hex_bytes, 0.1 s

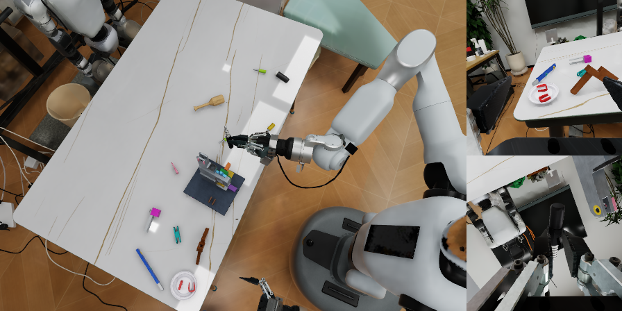R -4 876 341, -97 12 21, -24 -40 -88, 17. L 2 962 -120, -94 3 33, 33 24 91, 102. Camera 1100, 0 95 31, 100 0 0

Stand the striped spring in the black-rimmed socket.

7DA9168846A7750709FFF800800800800800800000
